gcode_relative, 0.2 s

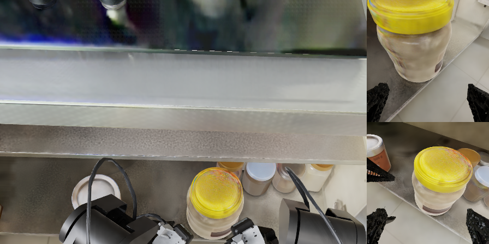R 319 -157 181, 76 43 -48, 51 -86 5, 94. L 333 -60 115, 61 -63 -48, -71 -70 1, 94. Camera 35 -69 1099, 52 2 -85, 3 -100 0

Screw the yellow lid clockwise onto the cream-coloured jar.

M2
